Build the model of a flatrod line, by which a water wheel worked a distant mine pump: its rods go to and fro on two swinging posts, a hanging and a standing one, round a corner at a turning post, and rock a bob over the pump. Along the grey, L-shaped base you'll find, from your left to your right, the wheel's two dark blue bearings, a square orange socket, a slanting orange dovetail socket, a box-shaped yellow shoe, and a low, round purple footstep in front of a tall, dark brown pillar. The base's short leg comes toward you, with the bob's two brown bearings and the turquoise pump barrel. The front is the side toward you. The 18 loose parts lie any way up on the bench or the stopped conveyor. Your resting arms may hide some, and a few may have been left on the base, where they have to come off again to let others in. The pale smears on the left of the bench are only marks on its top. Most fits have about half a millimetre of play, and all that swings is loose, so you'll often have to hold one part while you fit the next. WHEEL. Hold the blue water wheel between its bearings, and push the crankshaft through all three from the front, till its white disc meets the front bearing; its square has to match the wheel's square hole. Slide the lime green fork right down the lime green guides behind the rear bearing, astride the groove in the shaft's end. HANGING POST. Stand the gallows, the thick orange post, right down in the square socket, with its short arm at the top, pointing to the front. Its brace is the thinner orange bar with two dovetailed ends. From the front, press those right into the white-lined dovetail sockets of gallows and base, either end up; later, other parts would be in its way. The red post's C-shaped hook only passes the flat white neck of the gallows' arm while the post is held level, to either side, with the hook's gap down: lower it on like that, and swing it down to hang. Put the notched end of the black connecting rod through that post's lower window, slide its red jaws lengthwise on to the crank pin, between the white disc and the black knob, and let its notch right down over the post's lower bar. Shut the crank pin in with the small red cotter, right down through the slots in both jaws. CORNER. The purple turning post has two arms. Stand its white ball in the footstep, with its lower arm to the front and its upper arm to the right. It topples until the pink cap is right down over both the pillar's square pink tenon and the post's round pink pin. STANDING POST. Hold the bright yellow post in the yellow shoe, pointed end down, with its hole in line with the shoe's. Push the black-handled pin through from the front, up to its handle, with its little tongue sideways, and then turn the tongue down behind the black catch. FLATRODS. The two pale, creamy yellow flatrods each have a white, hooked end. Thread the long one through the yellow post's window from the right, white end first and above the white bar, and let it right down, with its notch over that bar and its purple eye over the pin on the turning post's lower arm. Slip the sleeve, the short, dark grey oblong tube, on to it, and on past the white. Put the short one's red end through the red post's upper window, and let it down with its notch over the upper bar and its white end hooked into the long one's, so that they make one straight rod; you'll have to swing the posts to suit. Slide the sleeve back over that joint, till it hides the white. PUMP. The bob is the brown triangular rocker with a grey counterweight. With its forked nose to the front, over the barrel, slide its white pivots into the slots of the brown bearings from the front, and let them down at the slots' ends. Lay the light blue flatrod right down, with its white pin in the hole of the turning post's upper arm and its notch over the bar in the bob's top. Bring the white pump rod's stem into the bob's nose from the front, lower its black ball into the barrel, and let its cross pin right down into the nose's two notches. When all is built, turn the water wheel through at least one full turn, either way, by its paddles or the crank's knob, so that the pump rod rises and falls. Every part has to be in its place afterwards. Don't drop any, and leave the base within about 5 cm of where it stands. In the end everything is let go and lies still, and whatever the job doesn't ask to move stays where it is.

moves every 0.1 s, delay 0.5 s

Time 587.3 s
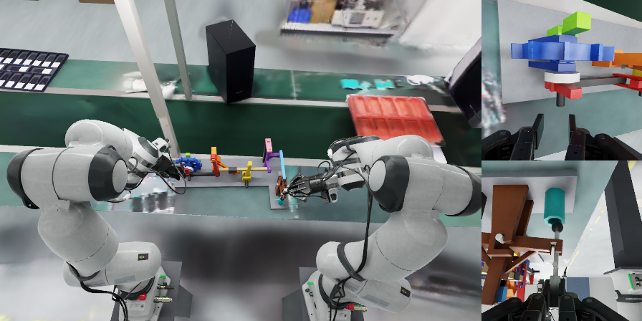C558 R549759373413549497503499400012e598623314 L436767393550587502587450502033e412620315

R500518500
R500516499
R500514499
R500512499
R500511499
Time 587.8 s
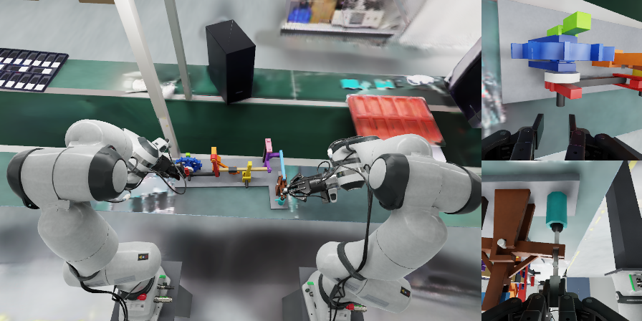C558 R549761374413549497503499400012e599624315 L436767393550587502587450502033e412620315

R500510499
R500509500
R500507500
R500505501
R500502501
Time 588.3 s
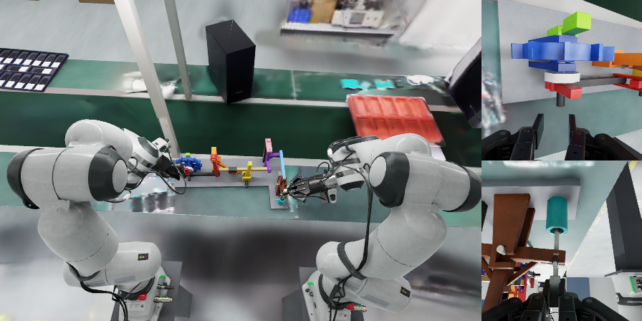C558 R549762374413549497503500400012e600625317 L436767393550587502587450502033e412620315

hold
hold
hold
R500498501
R500498501
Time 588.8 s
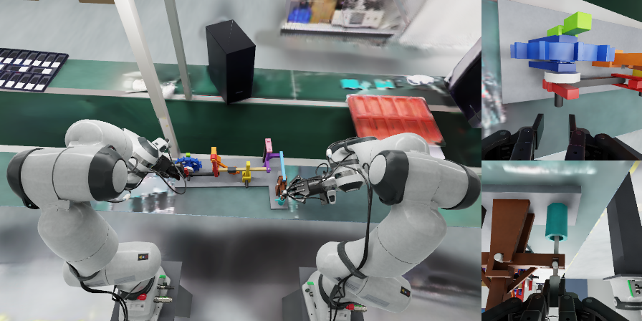C558 R549765373413550497504501400012e601626319 L436767393550587502587450502033e412620315

R500498500
hold
hold
R500498500
R500499500
R500500500
R500501499
R500502499
R500502499
R500502499
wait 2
R500502499500499500522
R500502499500500500522
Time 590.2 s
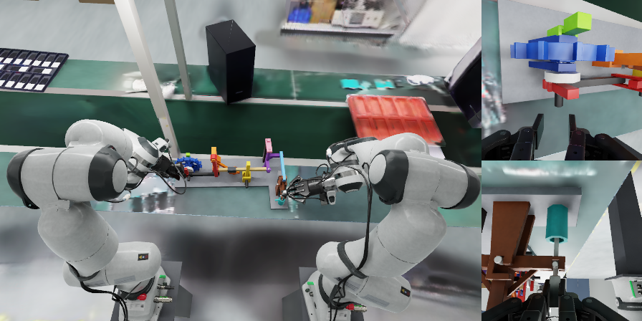C558 R549766373413550498503501400012e601626319 L436767393550587502587450502033e412620315

R500501500500500500522
R499501499500500500512
hold
hold
hold
hold
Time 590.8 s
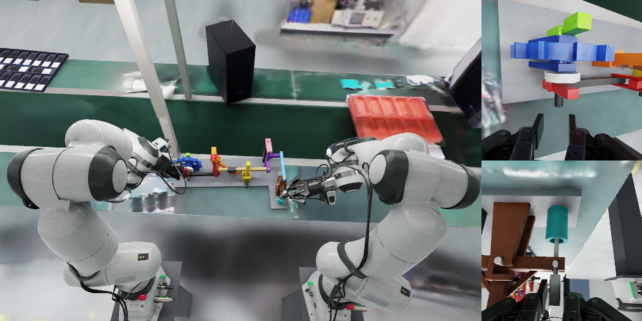C558 R549766373413550498503501400028e601626319 L436767393550587502587450502033e412620316

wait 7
R503498501 L505508500
R507496501 L509514500
R513492501 L515525500
R520489501 L521533501
R532481501 L522533502
R542473500 L520529503
R542469499 L514519503
R539469499 L509509504
R526475497 L505502503503500499500
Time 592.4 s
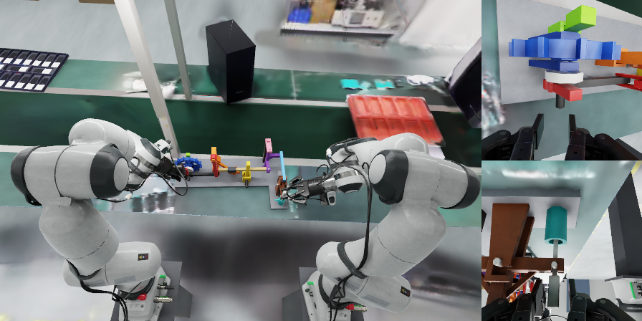C558 R549766373413550499502501400034e601626319 L438771393549587501587451503033e412621318

R515481495497498499500 L504499503503500499500
R508486494496497499500 L504498501503500499500
R505488494496497500500 L504498501
R505489494496498500500 L504499500
R506489495496498499500 L502499499
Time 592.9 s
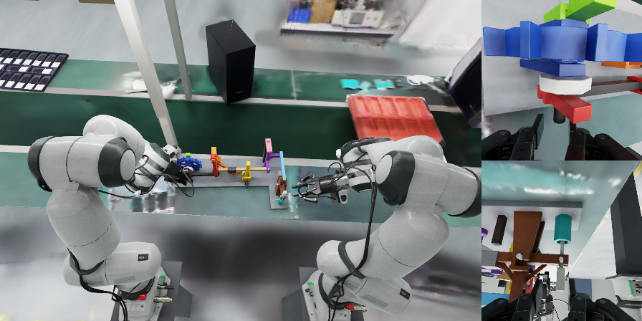C558 R561761375413549501501504400034e603625316 L442780393549587500587451504033e412626327

R506491496497499499500 L500499498500500500467
R506492498 L499499498500500500467
R504495498 L498499498500500500467
R502498498 L498499498500500500483
R500501498 L498499498500500500486
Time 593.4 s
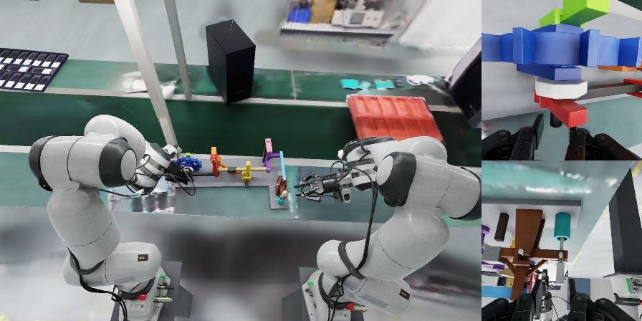C558 R563759374413549500503504400034e603624314 L443779394550587502587450502033e413626327

R499503498 L499499498500500500486
R498503498 L499499498500500500486
R498503498 L500499498
R499503499 L500499498
R499502500 L500499498
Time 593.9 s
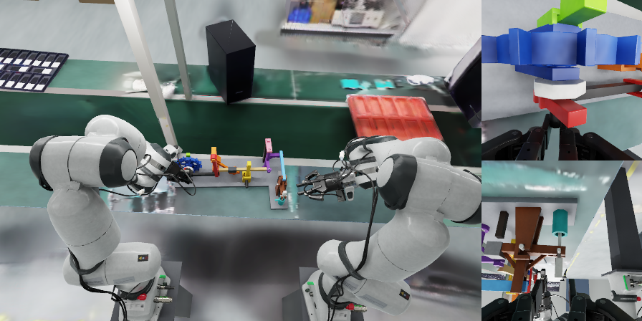C558 R564757374413550498503502400034e602623312 L444779394550587502587450502014e413626327

R499502500 L500499498
R499502501 L500499498
R500502501 L500499498
R500502501 L500499498
R500502501 L500499498
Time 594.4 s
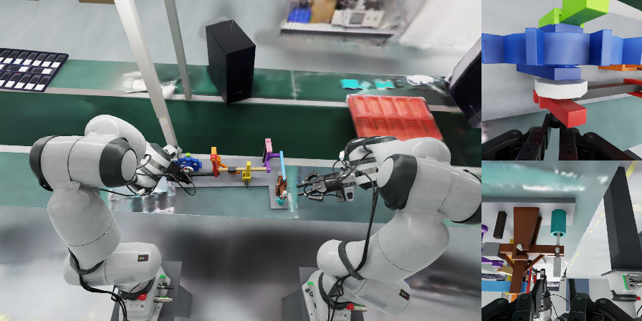C558 R564757374413550498503501400034e602623312 L443780394550587502587450502014e413626327

R500502501 L500499498
R500502501 L500499498
R500502501 L501499498
R500502501 L501499498
R500502501
R500502501
R500501501
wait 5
L498500499
L496501500
L493501501
L491501501
L489500501
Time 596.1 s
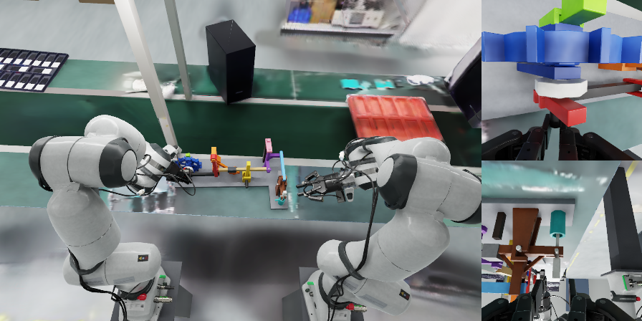C558 R564757373413550498503501400034e602623312 L443779394550587503587450502014e413625326

L487499501
L487497501
L487495501
L489494501
L489492501
L491491501
L492490501498501498490
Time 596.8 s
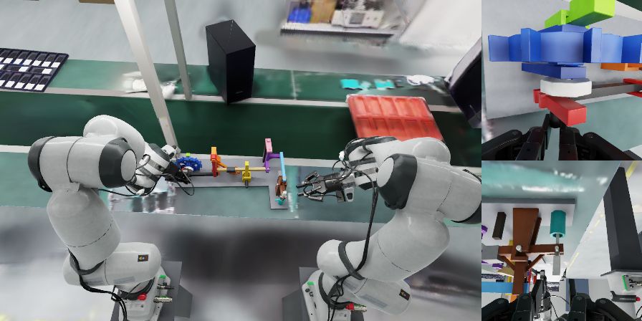C558 R564757373413550498503501400034e602623312 L441779394549587503587451502014e413625326

L494489501
L496489501
L497490501
L498490501
L499491501
